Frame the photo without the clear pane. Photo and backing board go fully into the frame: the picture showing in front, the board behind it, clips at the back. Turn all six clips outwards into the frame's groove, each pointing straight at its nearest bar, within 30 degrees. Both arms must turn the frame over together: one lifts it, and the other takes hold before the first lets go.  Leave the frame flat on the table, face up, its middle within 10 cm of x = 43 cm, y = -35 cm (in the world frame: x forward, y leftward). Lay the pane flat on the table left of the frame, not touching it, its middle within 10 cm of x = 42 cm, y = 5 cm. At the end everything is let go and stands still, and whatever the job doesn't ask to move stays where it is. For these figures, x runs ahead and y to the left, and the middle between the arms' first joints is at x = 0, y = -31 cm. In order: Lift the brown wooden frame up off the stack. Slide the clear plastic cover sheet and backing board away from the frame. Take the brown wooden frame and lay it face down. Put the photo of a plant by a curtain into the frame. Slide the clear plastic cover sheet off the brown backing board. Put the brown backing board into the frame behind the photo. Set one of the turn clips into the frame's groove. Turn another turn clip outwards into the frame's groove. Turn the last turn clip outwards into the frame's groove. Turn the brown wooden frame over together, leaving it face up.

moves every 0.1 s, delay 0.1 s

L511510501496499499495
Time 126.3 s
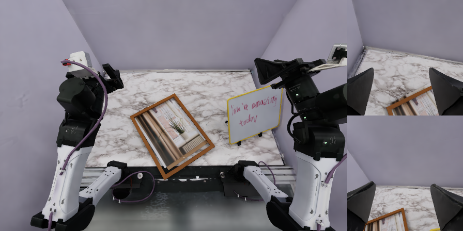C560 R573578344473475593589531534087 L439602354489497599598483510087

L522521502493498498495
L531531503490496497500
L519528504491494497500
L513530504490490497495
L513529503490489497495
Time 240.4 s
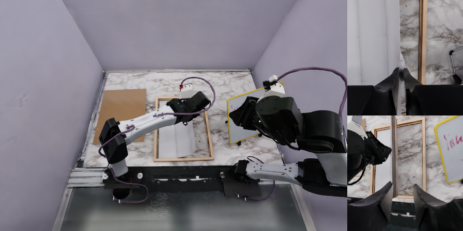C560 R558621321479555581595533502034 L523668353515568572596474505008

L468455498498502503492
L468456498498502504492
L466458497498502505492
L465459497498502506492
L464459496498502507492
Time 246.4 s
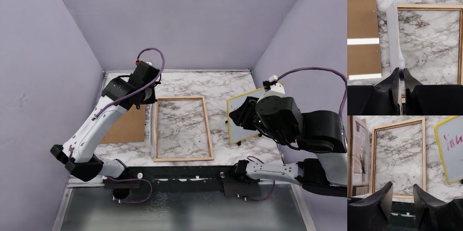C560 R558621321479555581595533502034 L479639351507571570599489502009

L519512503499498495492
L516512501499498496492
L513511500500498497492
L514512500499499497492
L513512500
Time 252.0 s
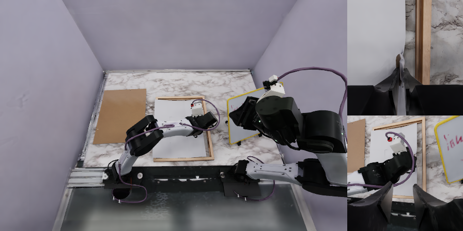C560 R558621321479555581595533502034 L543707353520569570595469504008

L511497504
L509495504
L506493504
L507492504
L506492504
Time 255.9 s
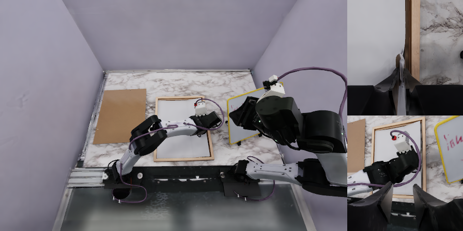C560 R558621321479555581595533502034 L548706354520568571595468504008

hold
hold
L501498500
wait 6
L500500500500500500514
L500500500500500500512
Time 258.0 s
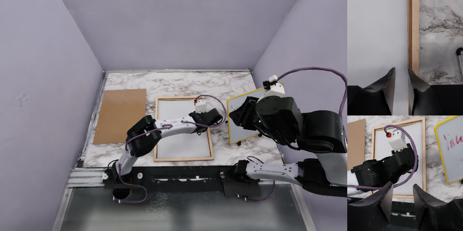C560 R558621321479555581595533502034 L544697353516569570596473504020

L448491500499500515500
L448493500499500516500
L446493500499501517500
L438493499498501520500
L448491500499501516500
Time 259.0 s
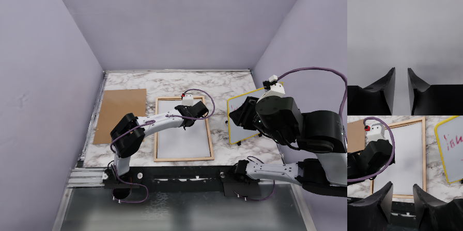C560 R558621321479555581595533502034 L514693357493572569600504505020

L438497513496500523500
L439497513495500523500
L439498513495500523500
L440498513495500523500
L440499514495501523500
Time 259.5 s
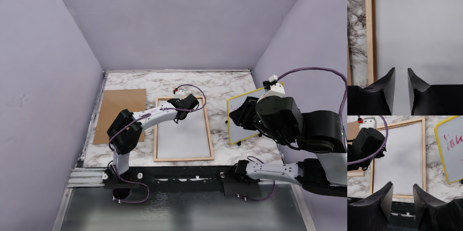C560 R558621321479555581595533502034 L497692364476571567596526507020

L440501514494501524500
L441503513494501524500
L441505512493500525500
L442508511493500525500
L446509511492500524500
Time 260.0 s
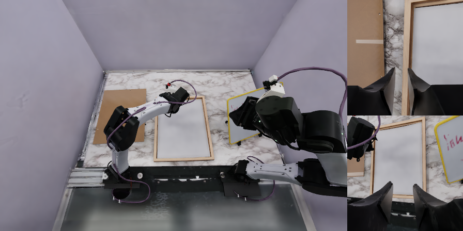C560 R558621321479555581595533502034 L478690373460565565588547507020

L456510507493501520500
L468516503494501515500
L477522500495501511500
L482525498496501509500
L483526498496500507500
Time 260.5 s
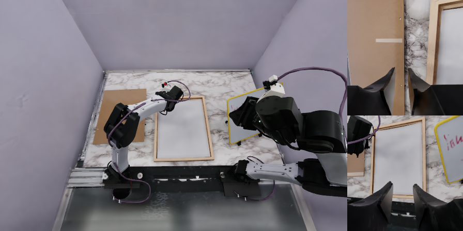C560 R558621321479555581595533502034 L469694376451561563580560505020

L484522498497500506500
L485518499497499505500
L485517498497499505500
L485517498497499506500
L484518496497499506500
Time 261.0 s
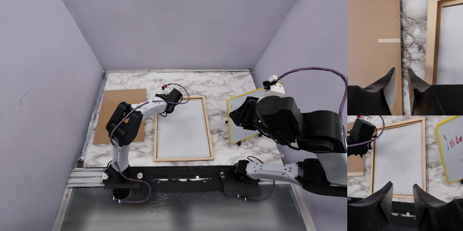C560 R558621321479555581595533502034 L468699377450560563579561505020

L485517496497499506500
L485514495497499505500
L486511496497499505500
L486509495497499504500
L486508494496499504500
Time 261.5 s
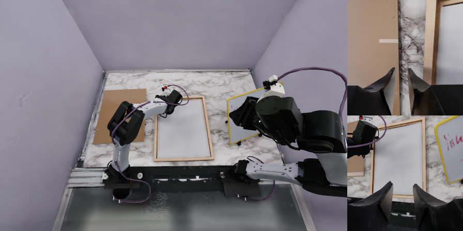C560 R558621321479555581595533502034 L468701377450559563579562505020

L486508494496499505500
L486509494496499505500
L488508494496499504500
L492505496497500503500
L496502498
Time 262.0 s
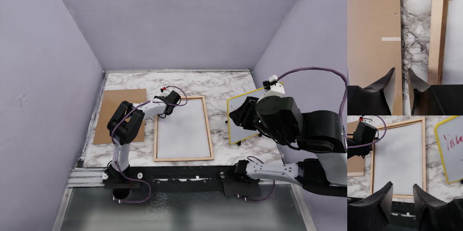C560 R558621321479555581595533502034 L464703376447559561576564504020

hold
hold
hold
hold
L496504501
L490510501501500499500
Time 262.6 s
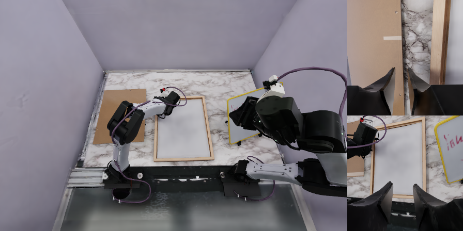C560 R558621321479555581595533502034 L464703376447559561576565503020

L488514501
L489515503
L496512506503500497500
L502513507504501496500
L502510505503501497500
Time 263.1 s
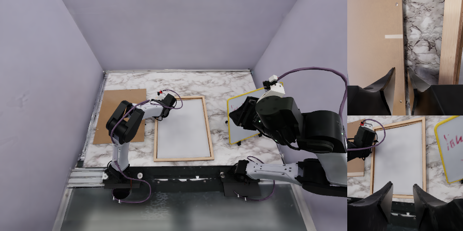C560 R558621321479555581595533502034 L459709375446559560575566503020

L501509504502501498500
L497505503
L495503503
L493502502
L493501502
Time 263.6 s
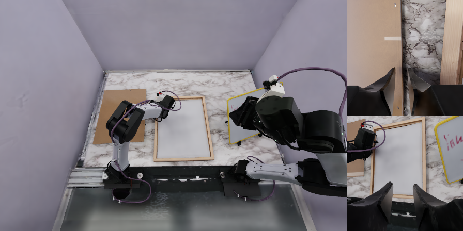C560 R558621321479555581595533502034 L457711376445557561574567504020

L493501500500501497500
L492501499499501496500
L495501499499501495500
L499501499498501495500
L501501499498501495500
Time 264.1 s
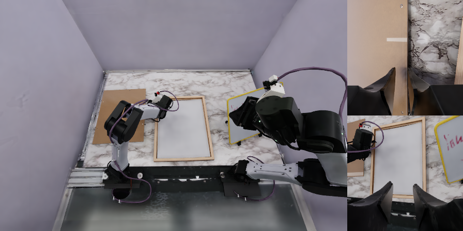C560 R558621321479555581595533502034 L454711376444556562574568505020

L502501498498501495500
L502501498498501495500
L502501498498501495500
L502501498498501496500
L502501498498501497500
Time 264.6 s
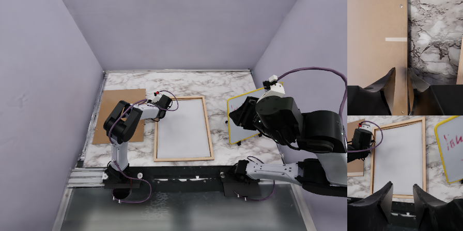C560 R558621321479555581595533502034 L454711376446557562575566505020

L502501498
L502501498
L502501498
L502501498
L502501499
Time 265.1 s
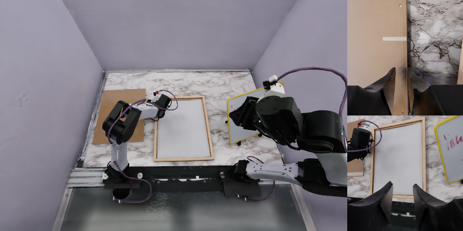C560 R558621321479555581595533502034 L454711376447559561576565504020

L502501499
L502501499500500500480
L501501499500500500480
L499499500501500501487
L500497503502499500492
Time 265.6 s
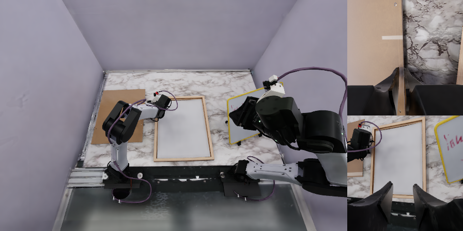C560 R558621321479555581595533502034 L454712375448560560577564502008

L500497503502499500492
L500498503502499500492
L500498503
L500498503
L500498502
L500498502
L500498502
L500498502
L500498502
L500498502
L500498502
L500498502
L500498502
L500498502
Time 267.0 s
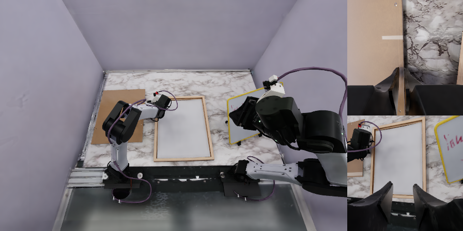C560 R558621321479555581595533502034 L454712375447560560577564503008

L500498502
L505497502
L509496503
L509496503
L512495503
L512496503
L511497502
L510496501
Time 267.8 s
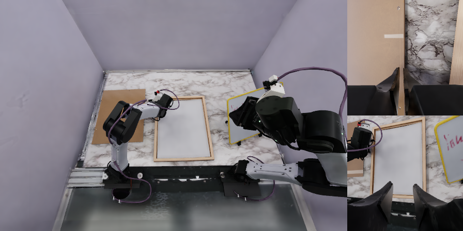C560 R558621321479555581595533502034 L456709376447558562577564506007

L508495499
L506497499
L504499499497501501494
L503501499498501501494
L503501499
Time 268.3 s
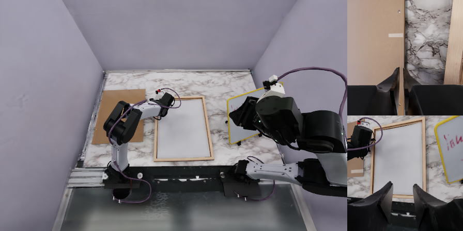C560 R558621321479555581595533502034 L458707376447558561577564506006

L503501499
L503501499
L503501499
L502501500
L501502500
L500503500
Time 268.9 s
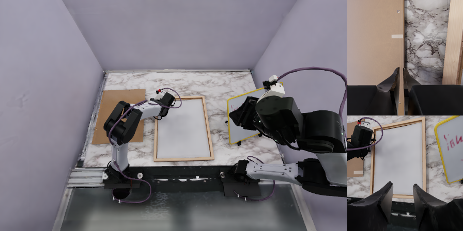C560 R558621321479555581595533502034 L458707376447559561577564505006

L500503500
L500502500
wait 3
L491501503
L481501505499501500494
L474502506
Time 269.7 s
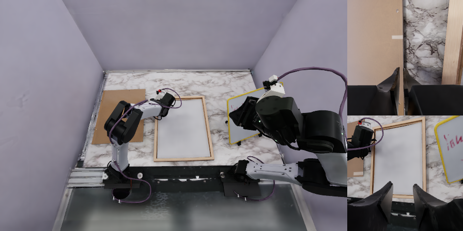C560 R558621321479555581595533502034 L458707376447559561576565505006

L471503505499502500494
L474502503499503499494
L485498502500504498494
L490495502500504496494
L492494503501504496494
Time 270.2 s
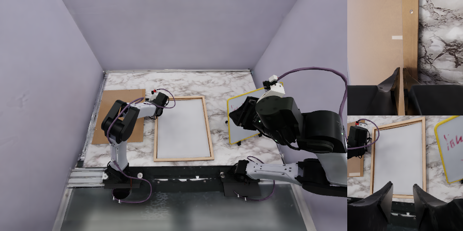C560 R558621321479555581595533502034 L449709378444557560574567504006

L491495502501503496494
L490496501500503496495
L490497501500503496495
L490497501500503496495
L492497500500503496495
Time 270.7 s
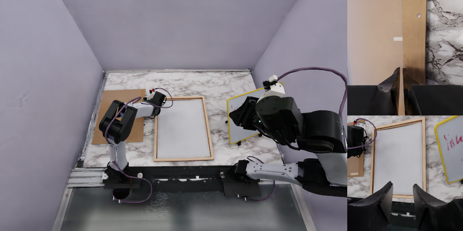C560 R558621321479555581595533502034 L446709380445557561574567504006

L495497499500503496495
L498497498500503496495
L499496498500503496495
L500496498500502495495
L500496498500502495495
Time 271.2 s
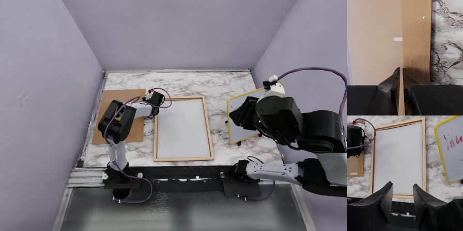C560 R558621321479555581595533502034 L445709380445557561574567503005

L500497498500502496495
L500500499500502497495
L501503499
L501503500
L501502500
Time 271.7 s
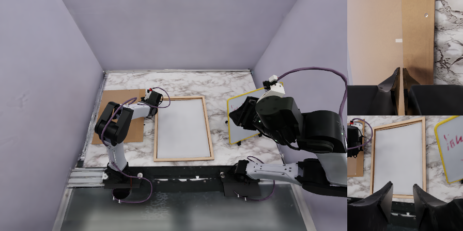C560 R558621321479555581595533502034 L444708379448558562576565502005

L501502500
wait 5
L501501500500500500514
L501501500500500500513
L500501500500500500511
L498499499
L505497494500497502500
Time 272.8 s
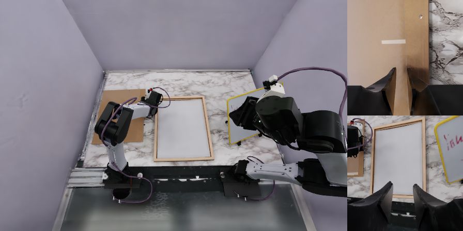C560 R558621321479555581595533502034 L445708380451560563578563501018

L514495489500496502500
L521494487499496503500
L524492489500496504500
L520490494501496504500
L513493497500495505500
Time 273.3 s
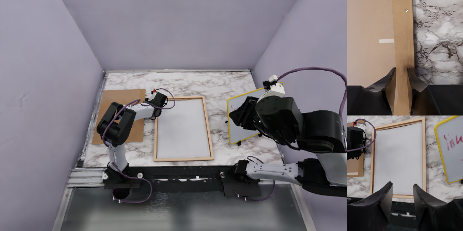C560 R558621321479555581595533502034 L454707377452561563580560502018

L507497497499496506500
L506498498499496506500
L506497498499497506500
L506496500500497506500
L506495501500498506500
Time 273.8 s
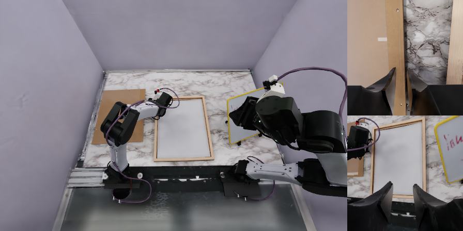C560 R558621321479555581595533502034 L458707376451562561580560503018

L506496501500498506500
L503496501500498506500
L501496501500498506500
L498496500500498506500
L497496501500499506500
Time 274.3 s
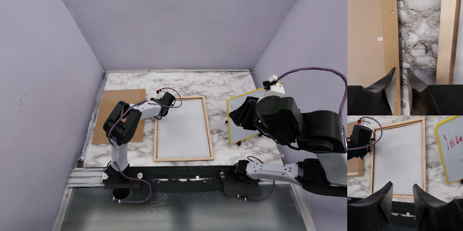C560 R558621321479555581595533502034 L460707376450562561580560504018

L498496501500499506500
L498496502500499506500
L498496501500499505500
L498498500500499504500
L498498499
